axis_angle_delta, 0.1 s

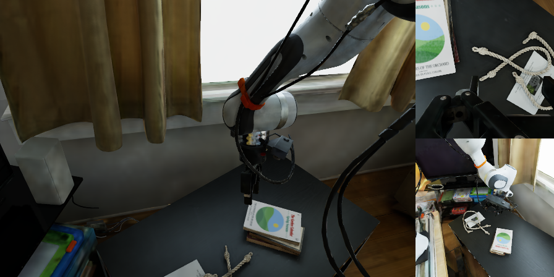R 474 100 238, -40 7 -91, -64 69 33, 74. Camera 24 450 862, 73 -32 -60, -35 -93 6

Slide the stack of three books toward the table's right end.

position: 2.4 -0.3 -4.1; rotation: 0.36 -0.44 0.82 7.5; gripper: 6.9
